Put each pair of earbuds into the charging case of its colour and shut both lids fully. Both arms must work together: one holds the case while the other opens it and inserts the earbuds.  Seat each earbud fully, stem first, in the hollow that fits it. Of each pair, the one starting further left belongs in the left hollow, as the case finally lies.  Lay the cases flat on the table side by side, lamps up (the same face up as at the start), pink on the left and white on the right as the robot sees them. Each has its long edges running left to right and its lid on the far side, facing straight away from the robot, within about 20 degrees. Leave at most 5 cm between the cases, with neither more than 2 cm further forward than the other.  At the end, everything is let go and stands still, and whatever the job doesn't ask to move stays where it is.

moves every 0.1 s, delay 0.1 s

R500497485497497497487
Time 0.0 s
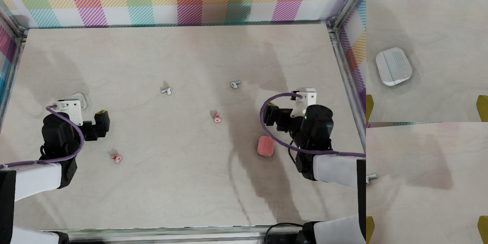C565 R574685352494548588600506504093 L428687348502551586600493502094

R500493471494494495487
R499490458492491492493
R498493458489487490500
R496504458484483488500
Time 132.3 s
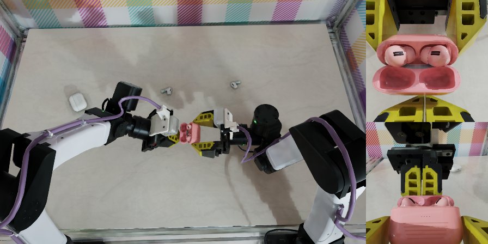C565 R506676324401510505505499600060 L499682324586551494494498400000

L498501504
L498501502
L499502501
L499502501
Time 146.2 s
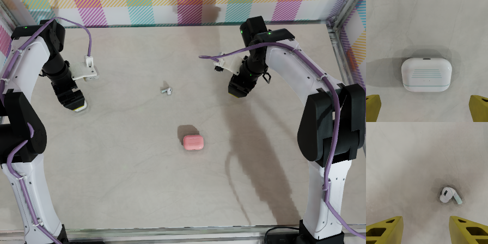C565 R542688369481597513537494593040 L417689363499600497550498413080

R497498503496478517500
R497498508498479518500
R498499502497484515500
R500499498497487514500
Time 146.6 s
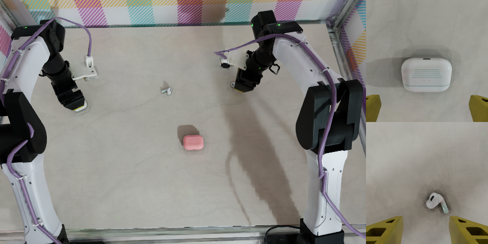C565 R544689374471595509521497598040 L417689363499600497550498413080

R497498498498488514500
R496497500499488514500
R497497501499489514500
R498498501499490514500
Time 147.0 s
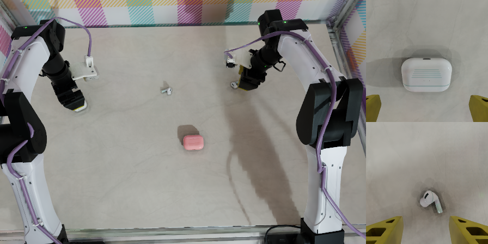C565 R546690376465594506512498599040 L417689363499600497550498413080

R498498500498491514500
R498497500498491513500
R496496497498493512500
R495496494497495510500
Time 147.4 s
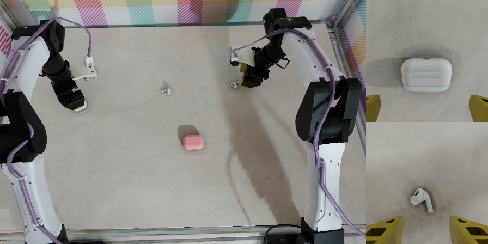C565 R547691378461592506506497600040 L417689363499600497550498413080

R494495492497496510500
R494495493497497509500
R494495493497497509500
R494496493497497509500
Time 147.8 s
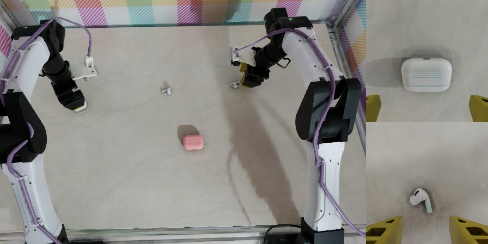C565 R547691378460591505505496600040 L417689363499600497550498413080

R495496494497498508500
R495497497498499507500
R495498498499499505500
R496498499499499503500
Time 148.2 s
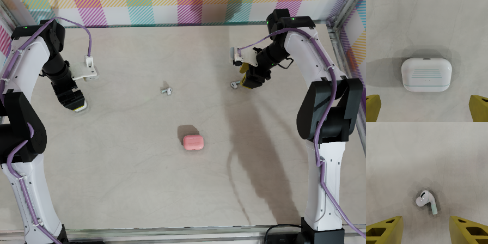C565 R547690377454589502503499600040 L417689363499600497550498413080

R497499500
hold
hold
hold
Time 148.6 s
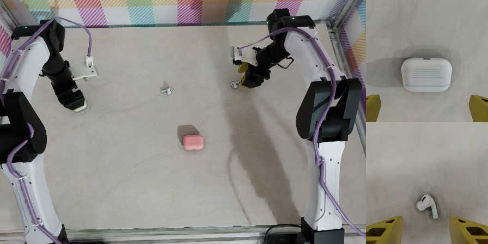C565 R546690377452588501502500600040 L417689363499600497550498413080

hold
R498509500500502499500
R496515501500504499500
R496518501500505499500
R496514506503504499500
R495508510505504499500
R494505511506503499500
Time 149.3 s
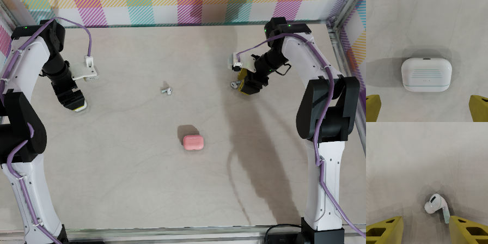C565 R546696374452588498504505600040 L417689363499600497550498413080

R493505510505502499500
R493502509505502499500
R493503508504502499500
R493506506503502499500
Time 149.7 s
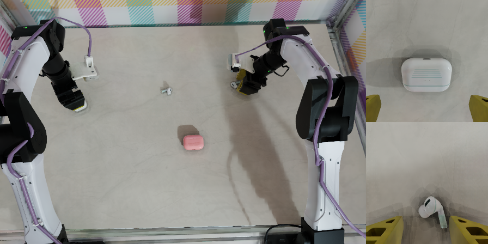C565 R546698376452588500505502600040 L417689363499600497550498413080

R493508505503502499500
R493507505503501499500
R494505505503501499500
R495502506503501499500
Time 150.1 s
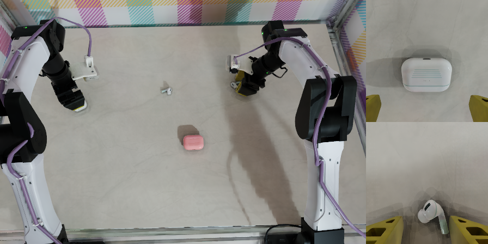C565 R545699376452588501505502600040 L417689363499600497550498413080

R495502505503502499500
R496502505503502499500
R496502505
R496499505
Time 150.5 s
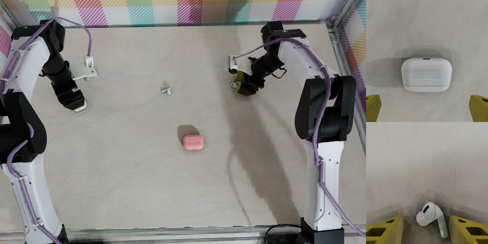C565 R545700376452588501506502600040 L417689363499600497550498413080

R498498504
R500498502
R502498500
R502498499
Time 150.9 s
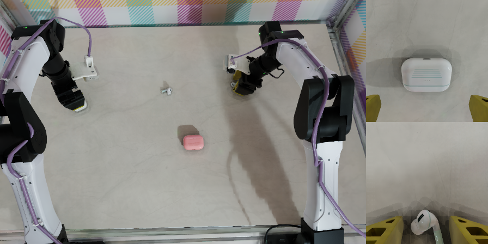C565 R543701377452587503507500600040 L417689363499600497550498413080

R502498499
R502498500
R502498500
R502498499
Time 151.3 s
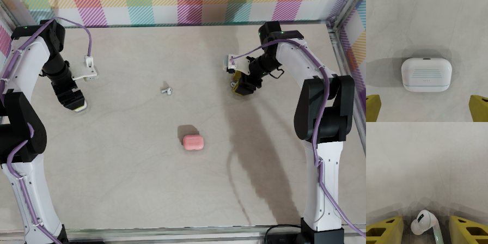C565 R543701377452588504507499600040 L417689363499600497550498413080

R502498499
R502498499
R502498499
R501498499
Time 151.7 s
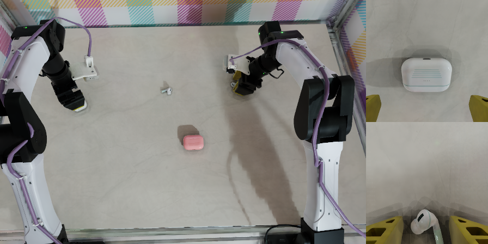C565 R543701377453588504507499600040 L417689363499600497550498413080

R501498499
R501498499
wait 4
R499498500
R497498500
R497498500
R498498500
R498498500499499501494
R498498500499499501494
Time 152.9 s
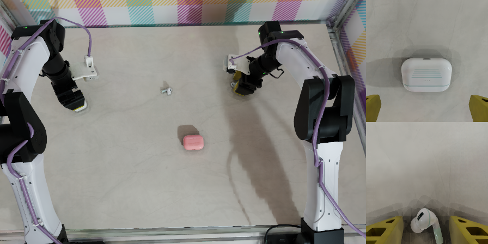C565 R543701377453588504507499600040 L417689363499600497550498413080

R498498501500499501488
R497499502501500501488
R498499503501500501488
R498499503501500501488
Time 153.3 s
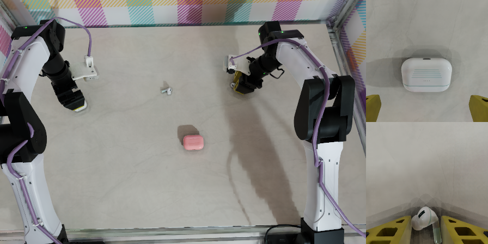C565 R544700376453588503507501600025 L417689363499600497550498413080

R498499503501500501488
R498500502501500501494
R498501501500500501494
R498501501500500501494
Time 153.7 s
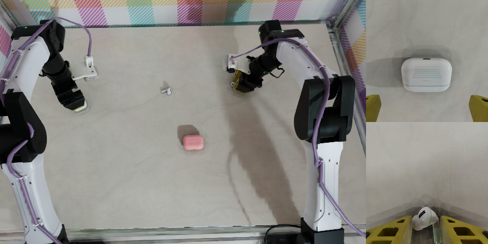C565 R543700377453588503507500600024 L417689363499600497550498413080

R498501501500500501504
R498501501
R498502501
R498502500
R498502500
R498502500
R499502500
R499502500
R499502500
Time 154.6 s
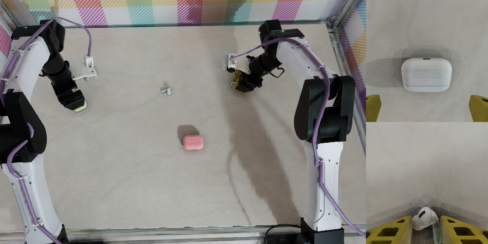C565 R543699377453588503507500600024 L417689363499600497550498413080

R500502500
R500502500
R500503500
R500502500
R500502500
R500502500
R500502500
R500502500
R500502500
R500502500
R500502500
R500502500
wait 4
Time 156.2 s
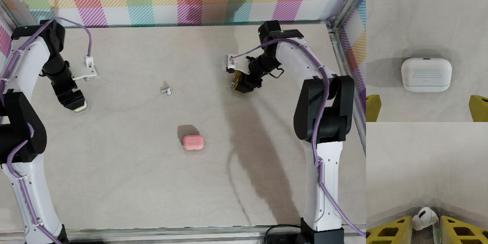C565 R543700377453588503507500600024 L417689363499600497550498413080

hold
R500493500
R500486500
R500473499
R499462496
R494465478498501499500
R489469462497503499500
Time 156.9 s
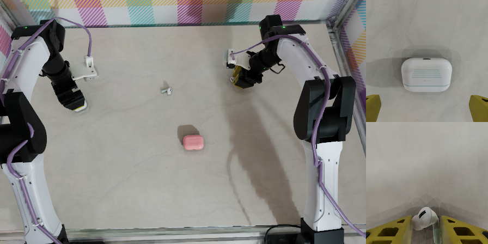C565 R542696379452588506507497600024 L417689363499600497550498413080

R485471451497504498500
R488469470502504499500
R486470480506504499500
R485476480507505498500
